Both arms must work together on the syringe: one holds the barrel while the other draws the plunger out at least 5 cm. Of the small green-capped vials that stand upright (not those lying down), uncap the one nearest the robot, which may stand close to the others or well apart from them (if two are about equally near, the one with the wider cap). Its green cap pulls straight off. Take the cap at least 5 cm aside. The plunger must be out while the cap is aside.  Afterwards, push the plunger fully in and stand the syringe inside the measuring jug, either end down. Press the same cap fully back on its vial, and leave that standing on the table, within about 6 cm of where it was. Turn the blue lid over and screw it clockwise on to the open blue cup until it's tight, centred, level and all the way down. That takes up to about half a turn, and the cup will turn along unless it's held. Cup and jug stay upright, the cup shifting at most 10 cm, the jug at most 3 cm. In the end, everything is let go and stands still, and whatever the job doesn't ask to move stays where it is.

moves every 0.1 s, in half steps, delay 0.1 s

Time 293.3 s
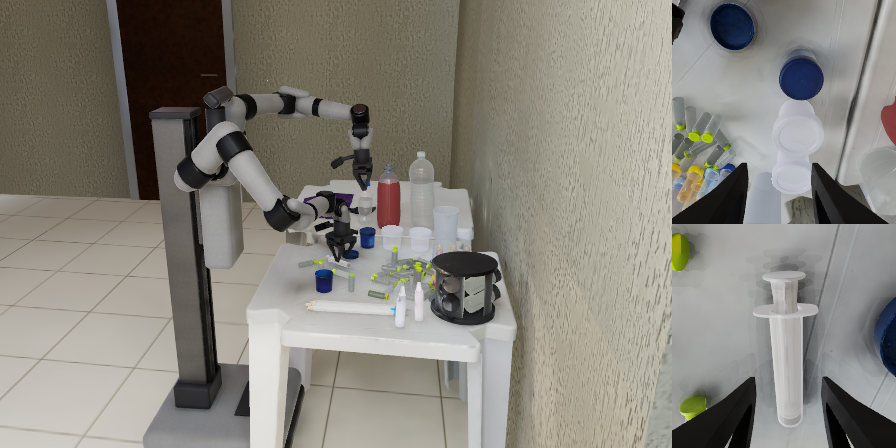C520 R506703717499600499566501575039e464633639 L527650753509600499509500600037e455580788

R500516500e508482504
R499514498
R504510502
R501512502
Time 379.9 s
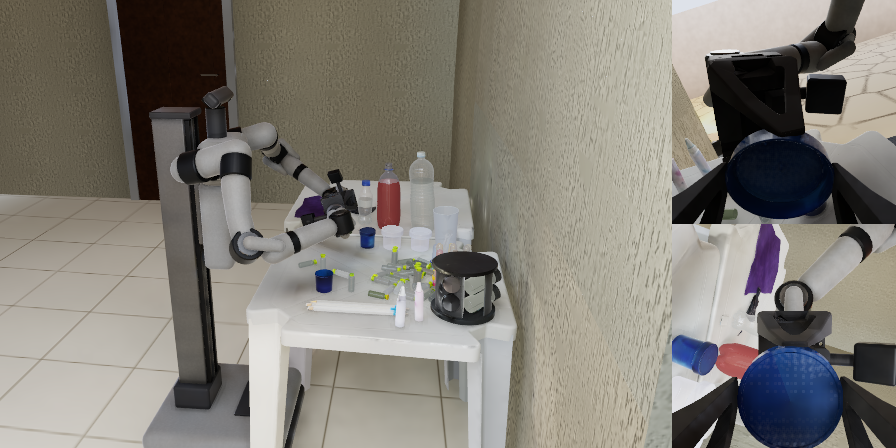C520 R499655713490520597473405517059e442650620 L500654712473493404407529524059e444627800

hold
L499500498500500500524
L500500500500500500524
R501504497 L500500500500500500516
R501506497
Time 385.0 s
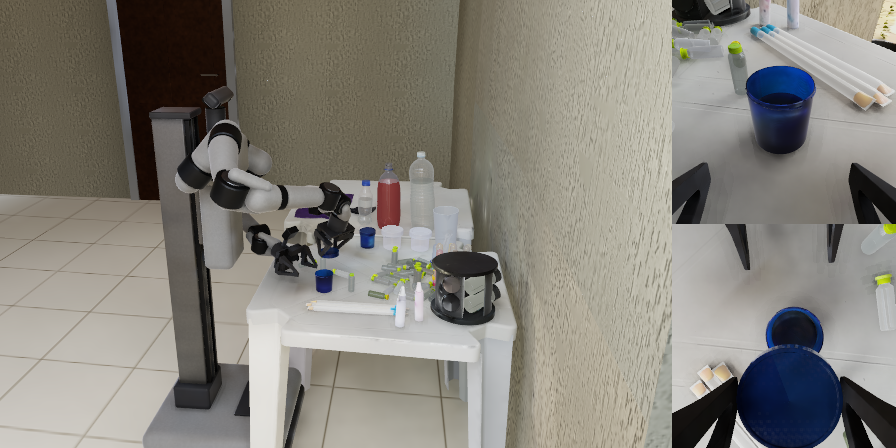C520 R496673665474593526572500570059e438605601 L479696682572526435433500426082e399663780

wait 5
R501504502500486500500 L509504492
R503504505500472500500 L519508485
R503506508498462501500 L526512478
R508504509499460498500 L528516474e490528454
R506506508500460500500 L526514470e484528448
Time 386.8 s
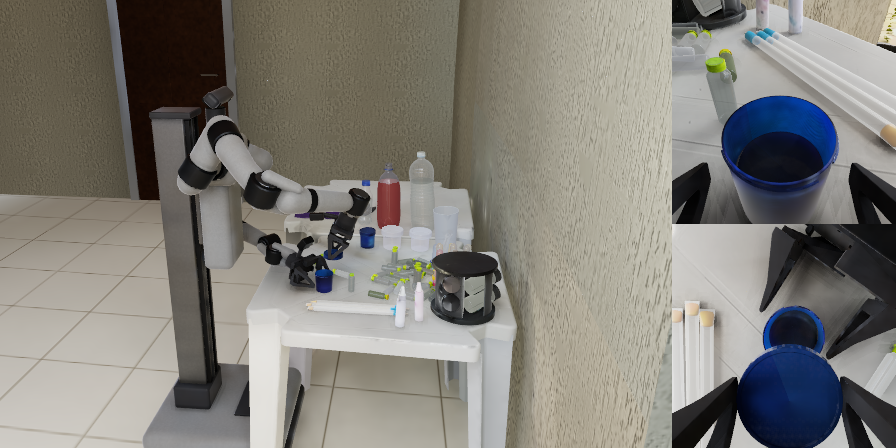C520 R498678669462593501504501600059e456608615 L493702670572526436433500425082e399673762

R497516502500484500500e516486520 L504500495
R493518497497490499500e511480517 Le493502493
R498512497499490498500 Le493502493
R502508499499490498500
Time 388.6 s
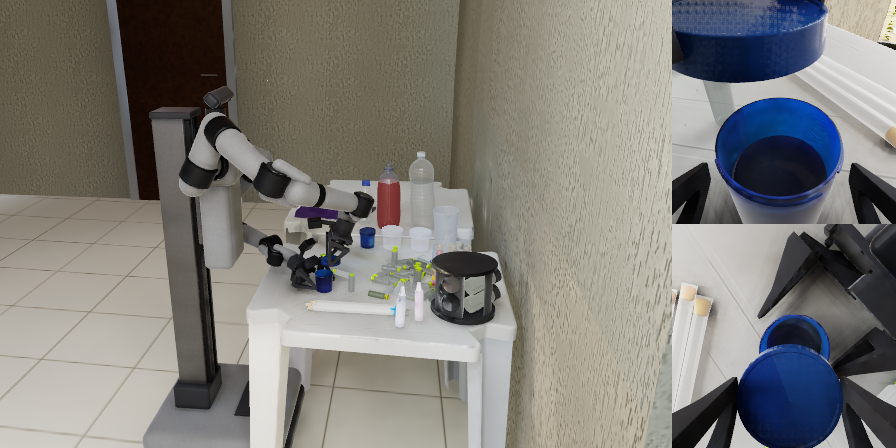C520 R496683670463593496490500600059e460604621 L493702669572525435433500426069e399673760

L500500500500500500460
L500500500500500500460
L500500500500500500460
L500500500500500500460
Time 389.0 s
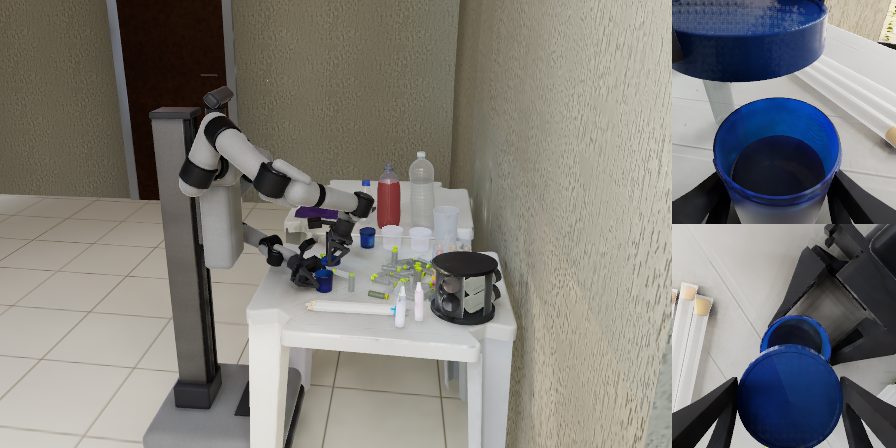C520 R496683670463593496490500600059e461605622 L493702669572525435433500426054e399673760

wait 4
R496510501502498511500
R490516500506498520500
R488518503507498522500
R487516506505498514500e518496534
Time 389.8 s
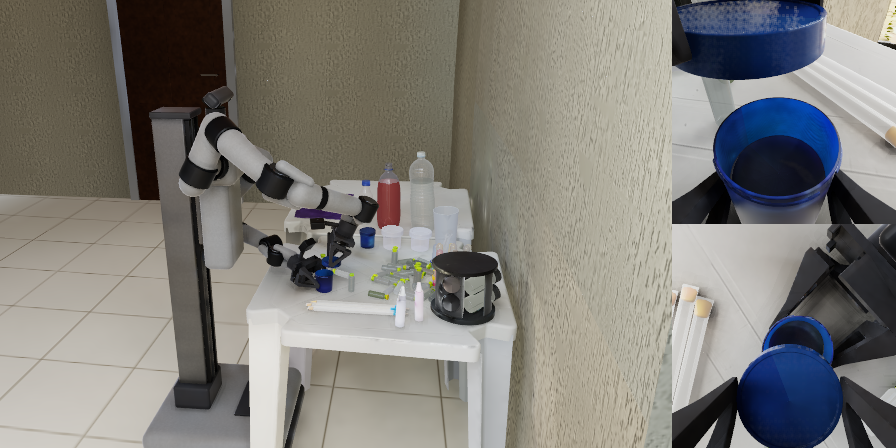C520 R496684669455589498489496599059e463606625 L493702669572525435433500426054e399673760

R487514506505498514500e519490538
R493508505505498514500
R499504506506498513500
R489512502506496515500
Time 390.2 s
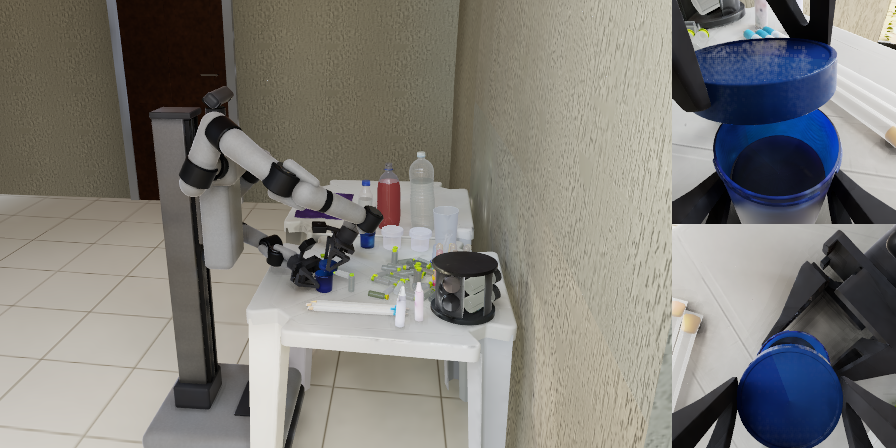C520 R495687669447585501488492599059e466607631 L493702669572525435433500426054e399673760

R491510501502498511500e517496542
R492508503e509492528
R501498504
R507494503
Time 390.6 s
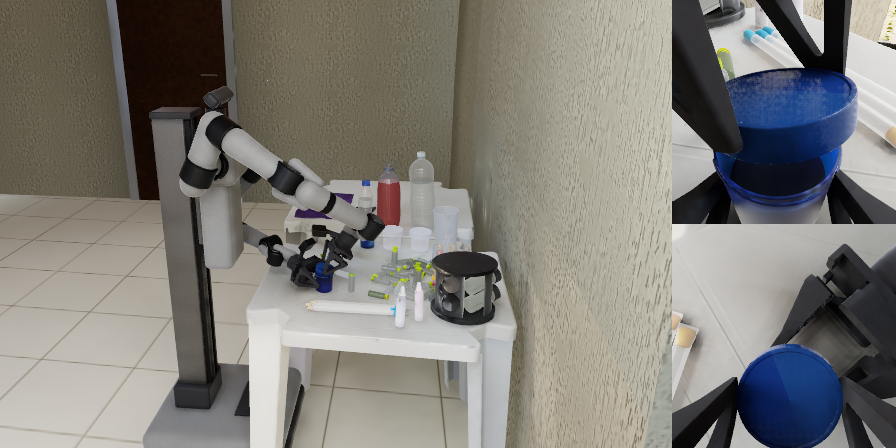C520 R493689669443582501488490599059e468607636 L493702669572525435433500426054e399673760

hold
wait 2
R499512503
R499524506
R495524506
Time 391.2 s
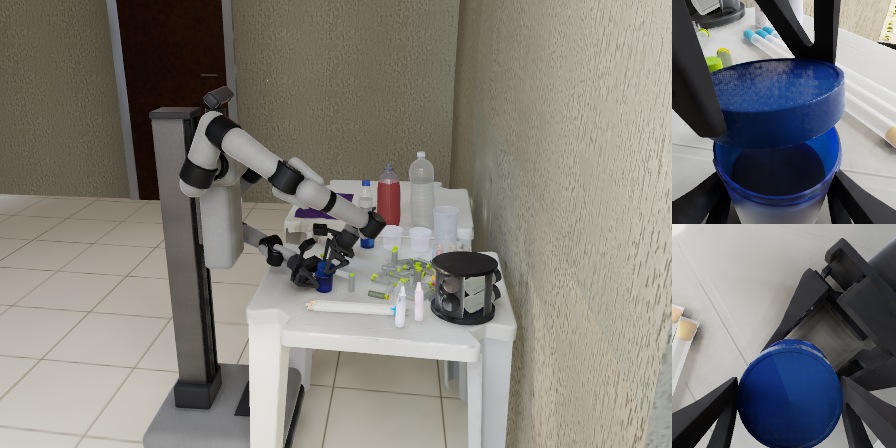C520 R494689670444583501487490599059e468607637 L493702669572525435433500426054e399673760

R488520503e503502512
R488510503e501490509
R487502506
R489500502498500497500
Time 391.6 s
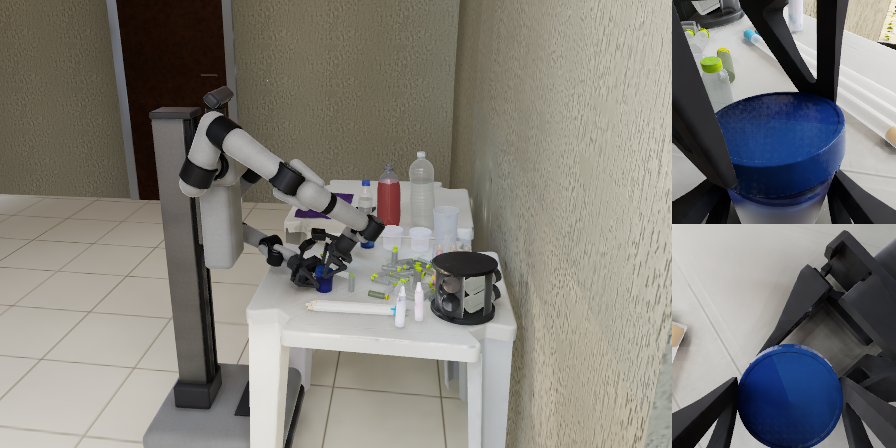C520 R491692670443582501487490599059e468608636 L493702669572525435433500426054e399673760

R489502505498502494500
R487506506497502485500
R486510505494500477500
R489508505496500476500
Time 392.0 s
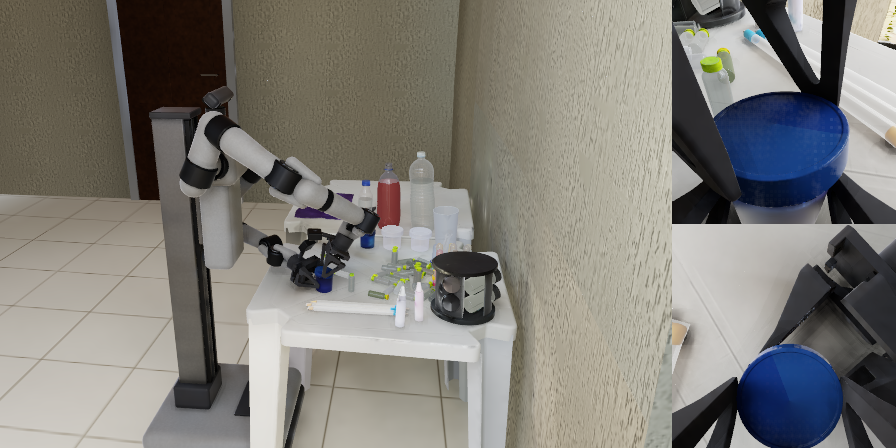C520 R491693670454588497487497599059e466605631 L493702669572525435433500426054e399673760

R496510501495500479500
R502510499497500488500
R505510497498500494500
R503508498
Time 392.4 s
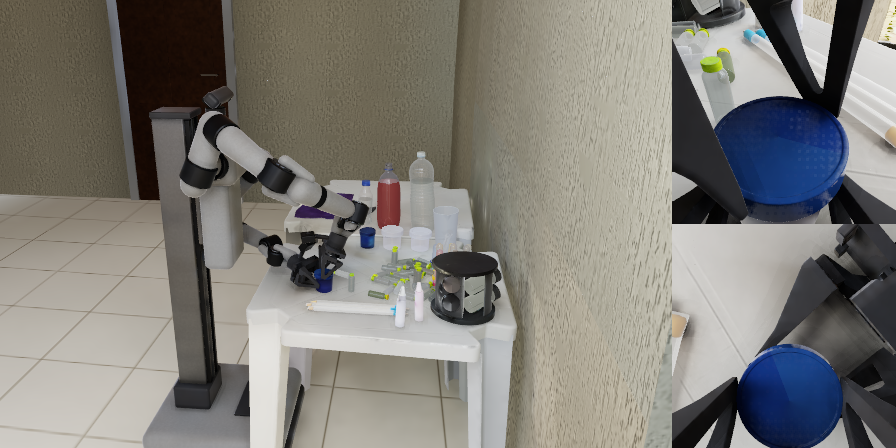C520 R491694670462592494486501599059e463603626 L493702669572525435433500426054e399673760

R503508498
R502508499
R500506500
R498506501
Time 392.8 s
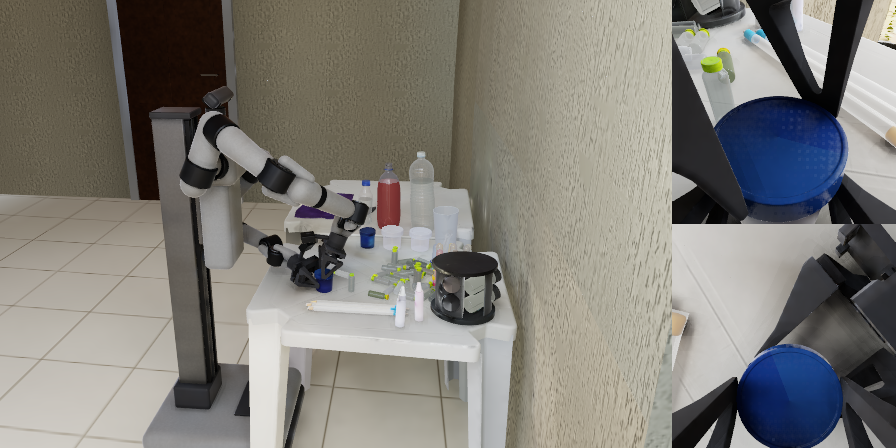C520 R491694671463593494485500599059e462603625 L493702669572525435433500426054e399673760

R498506501
R500506500
R500508500
R500506500
R500506500
R500506500
R500506500
R498506501
R498506501
R500506500
R500506500500518500500
R499506503500534500500
R499506503500544500500
R498504501500542500500
R499506498500542500500
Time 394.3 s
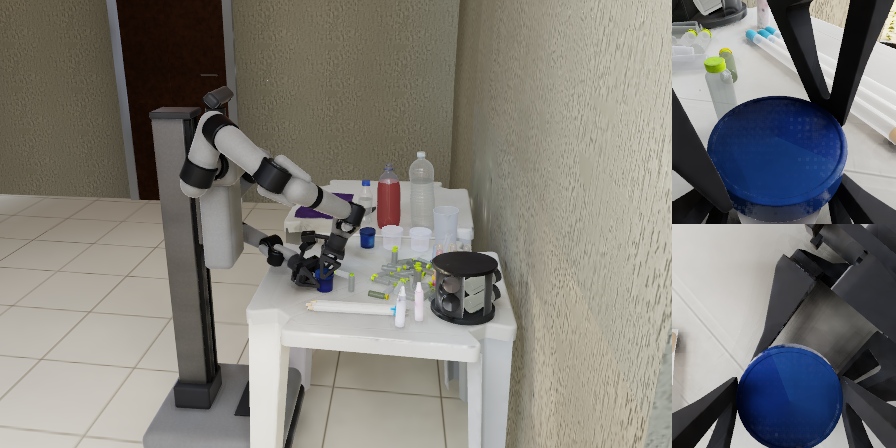C520 R491695671463593503510500600059e459601621 L494702670572525436433501425054e399673760

R499504498500542500500e473500468
R499504498500542500500e473502468
R497506499501542502500
R496506501501542502500
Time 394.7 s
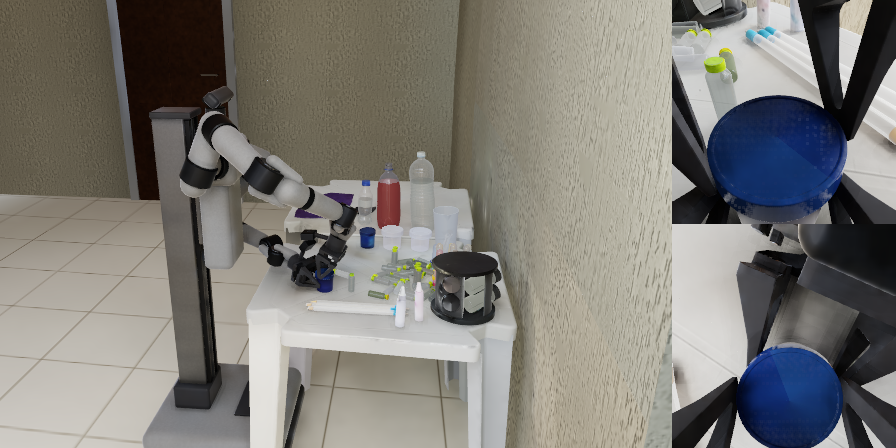C520 R491695672466593513536500593059e454600616 L494702670572526436433501425054e399673760

R498504501501542502500
R501506497498542501500
R497504499500542500500
R499504498500542500500e474500476
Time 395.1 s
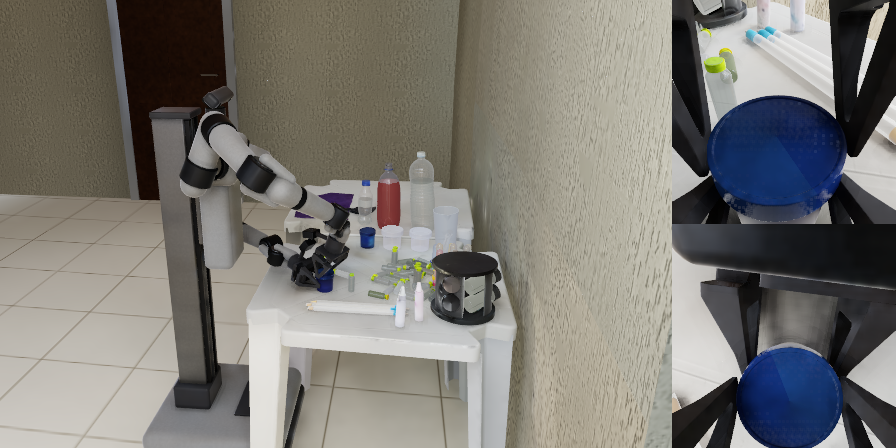C520 R492695672471593523561500579059e450598612 L494702670572526436433501425054e399673760

R501504497500540500500e474504476
R497506499501540502500
R497506499501542502500
R499504498501542502500
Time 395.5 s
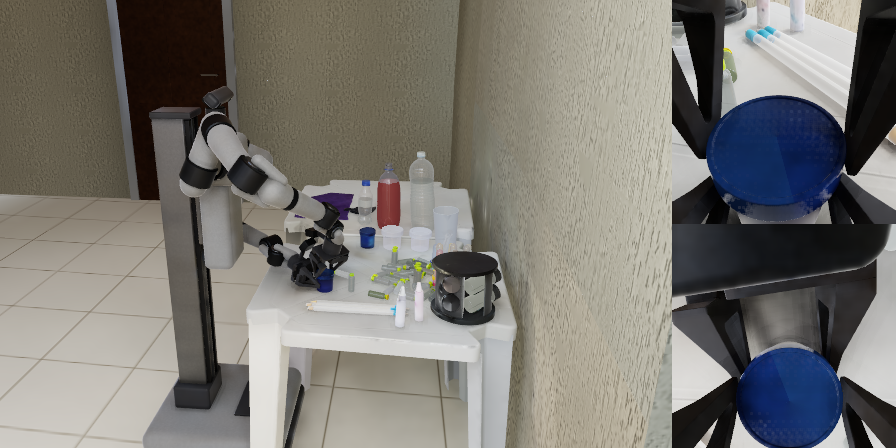C520 R492695672478593529580500559059e446598609 L494702670572526436433501425054e399673760

R500504500500542500500
R498504501500540500500
R500504500500540500500
R500504500502540499500
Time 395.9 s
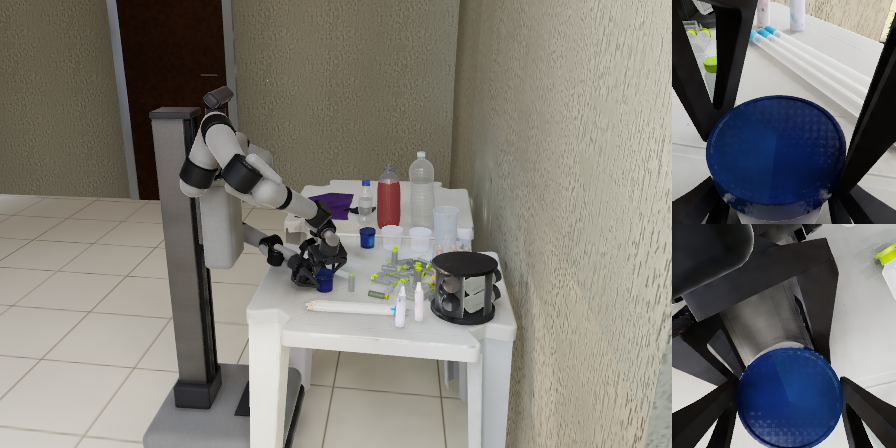C520 R492695672487593534594500535059e443597607 L494702670572526436433501425054e399673760

R502504499502540499500e483514485
R500504500500542500500e483518485
R499506498501542502500
R498504501503540501500
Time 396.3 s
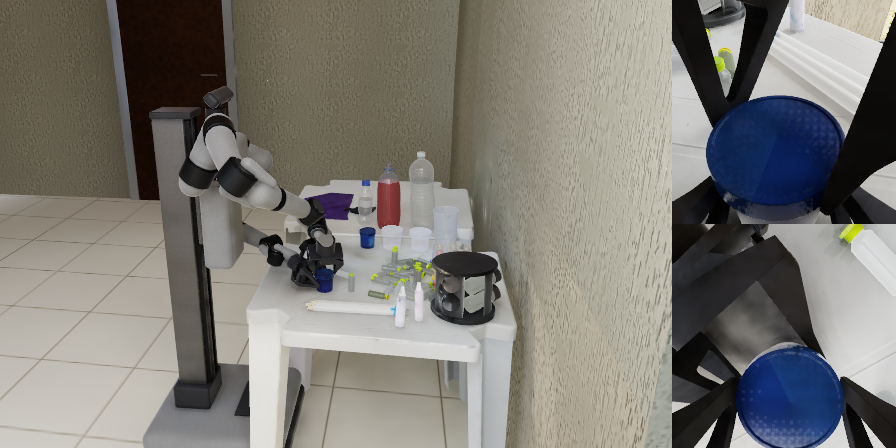C520 R492695673498593536600500507059e440599605 L494702670572526436433501426054e399673760

R497504499501540502500
R499504498501526502500
R497502499501510502500
R497502502
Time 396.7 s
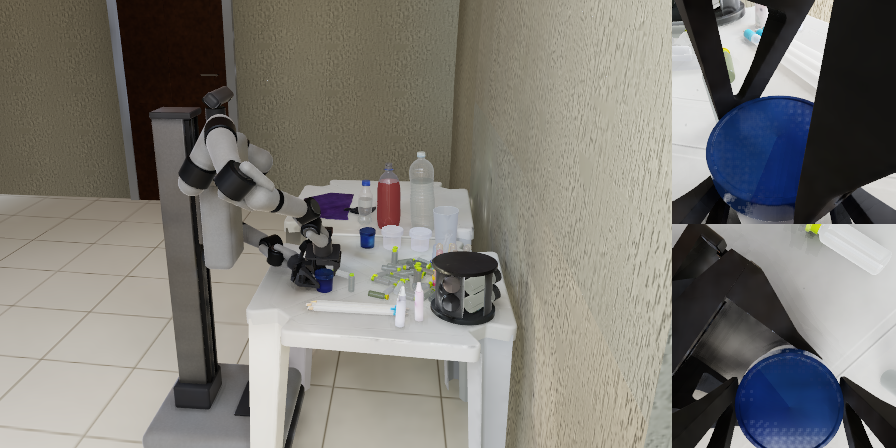C520 R492695673504593536600499491059e439600604 L493702669572526435433500426054e399673760

hold
hold
hold
R498498501500500500514 L501500502500500500522
R500494500500500500512 L501500502500500500522
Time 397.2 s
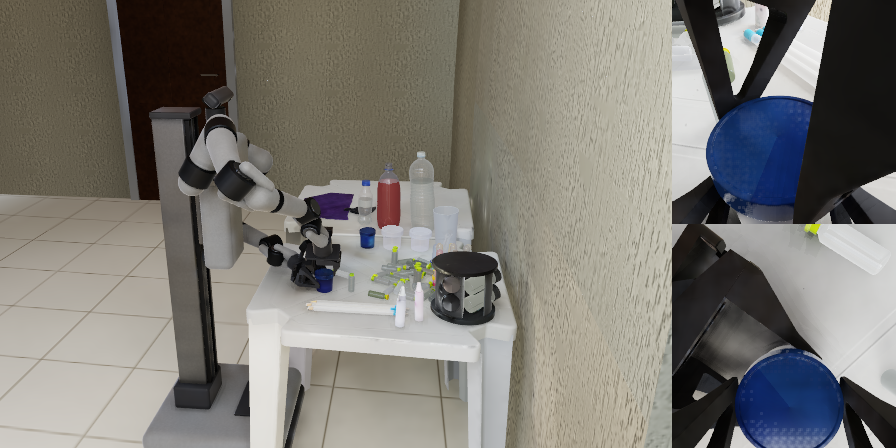C520 R493695673504593537600499490061e439600604 L493702669572526435433500426054e399673760

R502496499501500502509 L503500501500498500520
R500496500 L505500504
R500480500500488500500 L487494521
R496464501500474500500 L469488536
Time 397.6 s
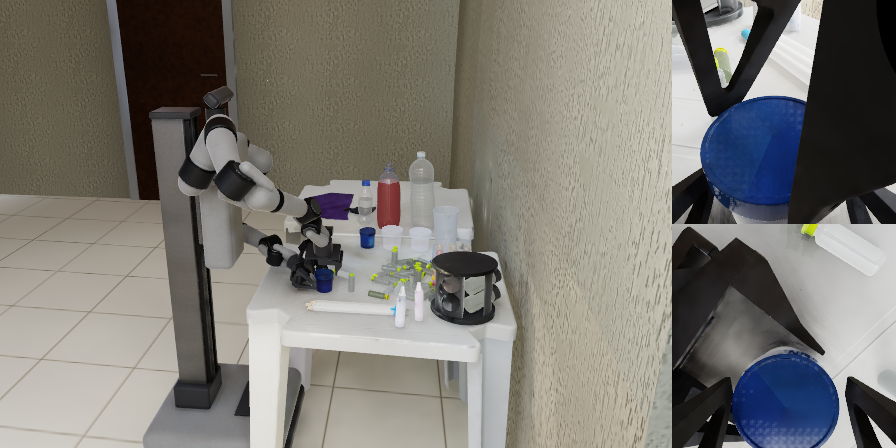C520 R492695673502593537600501492067e439599604 L492701669572526435433500426074e397672762

R502444489499468498500 L454480546
R496436481500470500500 L449478547
R496456481497482499500 L465482534
R498458475497490499500 L477486523e504480541
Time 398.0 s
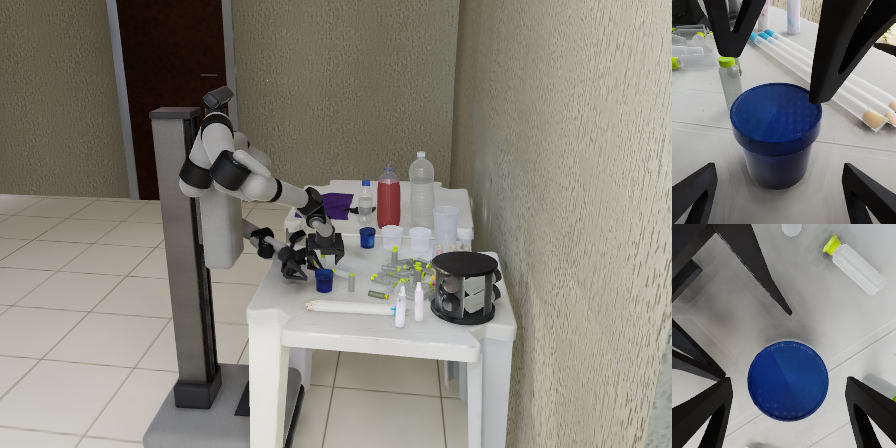C520 R493684671497593537599500510067e436592604 L484696677572525435433500426074e393668770

R495456475500494500500 L485484517e513482537
R496454473500494500500 L487480513
R500460476 L492484513
R500470486e478492493 L492490510
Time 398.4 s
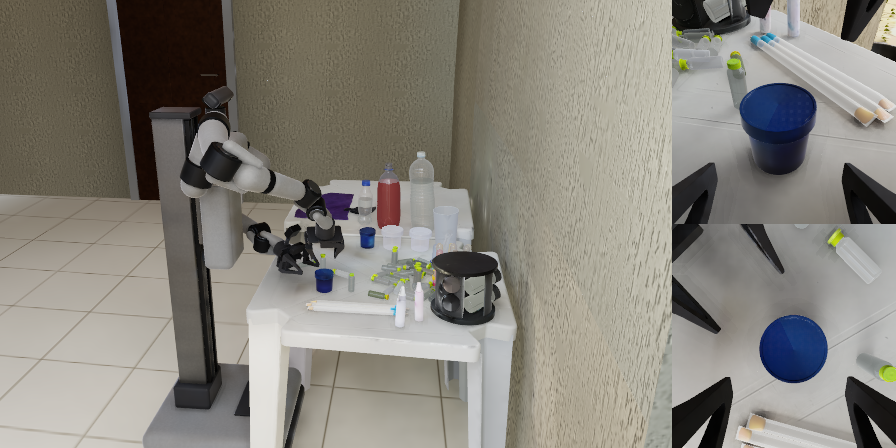C520 R492677666495593537599500514067e431587603 L481693680572525435433501426074e393665775

R498476489500496500500e481494494 L495498506
R495484489 L498502504e516496513
R488490486 L499504503e519496514
R492488488
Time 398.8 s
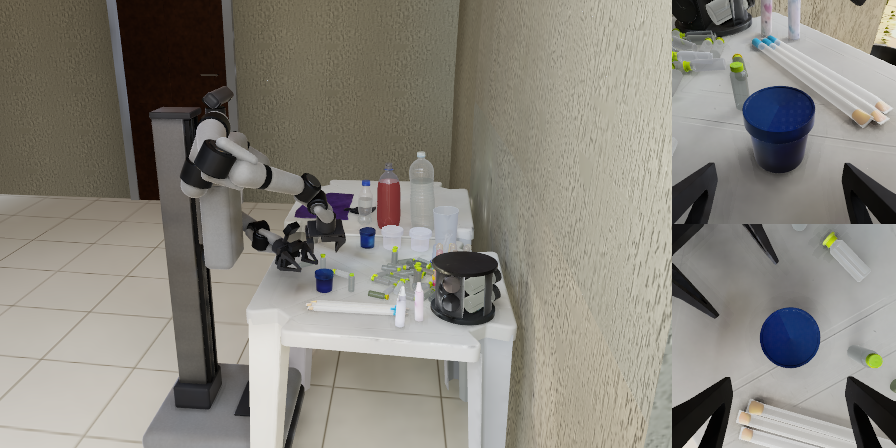C520 R492673664495593537599500514067e428586602 L481692680572525436433500425074e393664777

R494484492 L501506502
R495484493500496500500 L498504501
R495484493
R497490495
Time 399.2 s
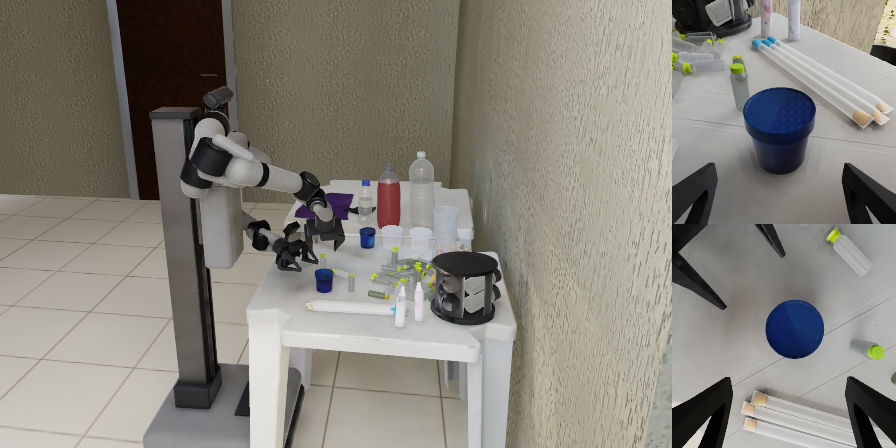C520 R492671663494593537599500516067e426584602 L481692680572525436433500425074e395664778

R499494498
R498496501
R498496501
R498494501
R498494501
R498496501
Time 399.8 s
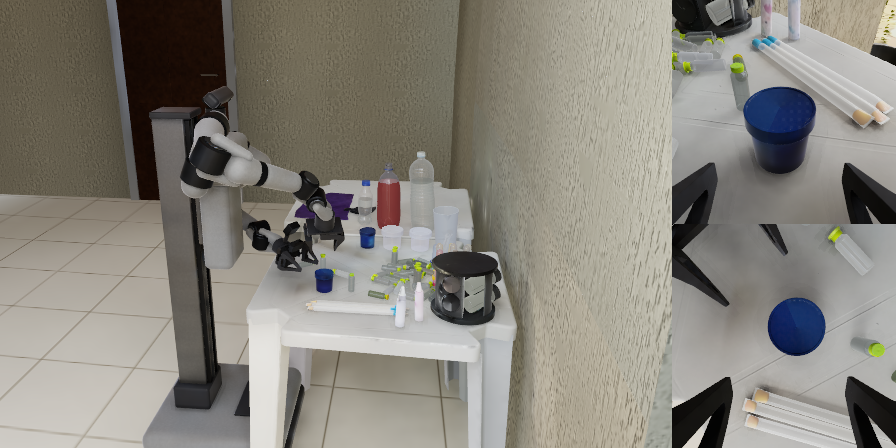C520 R491670663494593537599500516068e426584602 L481692680572525436434500425074e395664778

hold
hold
hold
hold
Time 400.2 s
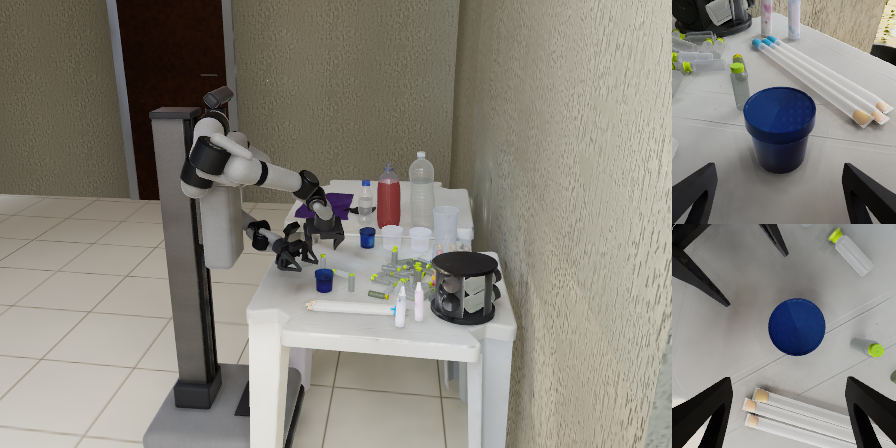C520 R491670663494593537599500516068e426584602 L481692680572525436434500425074e395664778

hold
hold
hold
hold
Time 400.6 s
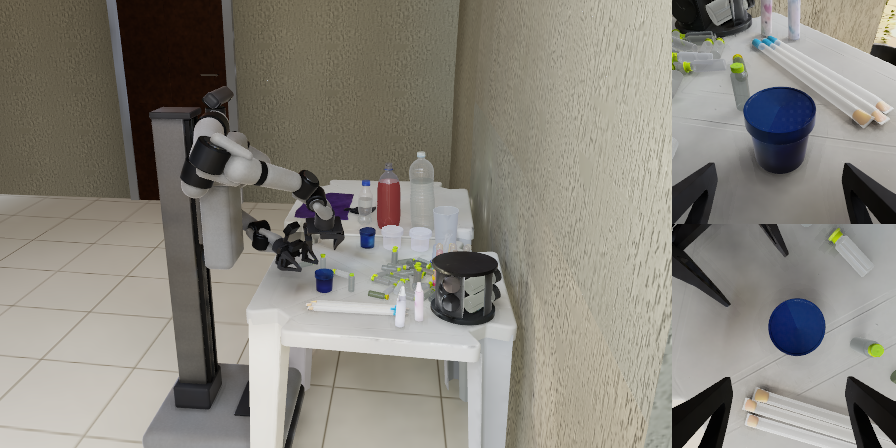C520 R491670663494593537599500516068e426584602 L481692680572525436434500425074e395664778

hold
hold
hold
hold
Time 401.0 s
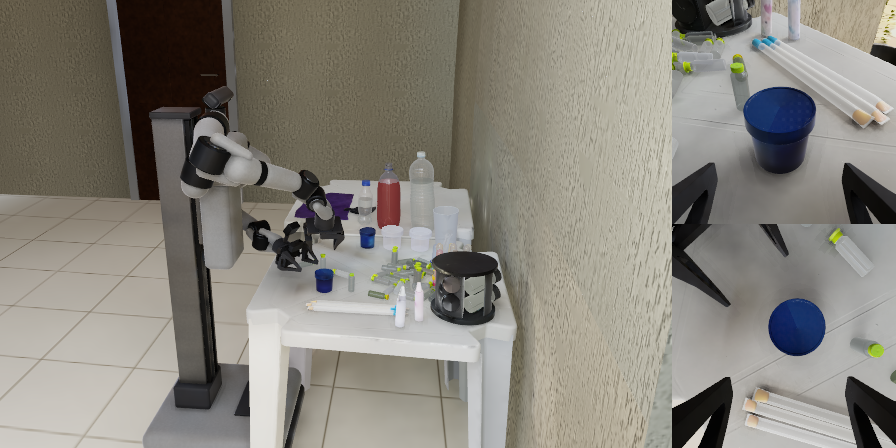C520 R491670663494593537599500516068e426584602 L481692680572525436434500425074e395664778

done
